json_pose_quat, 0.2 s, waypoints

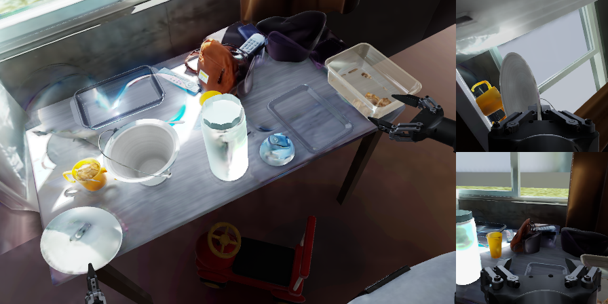R 419 -331 249, 93 25 -26, 26 -96 2, 90. L 456 420 81, 86 -24 45, -50 -35 79, 6. Camera 95 171 857, 53 -19 -83, -44 -89 -8
{"right": {"position": [0.419, -0.331, 0.249], "rotation": [0.071, -0.786, -0.112, -0.603], "gripper": 0.090}, "left": {"position": [0.456, 0.420, 0.081], "rotation": [0.529, 0.484, 0.207, 0.666], "gripper": 0.006}}

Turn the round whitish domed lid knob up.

{"left": {"position": [0.460, 0.421, 0.067], "rotation": [0.566, 0.437, 0.268, 0.646], "gripper": 0.000}}
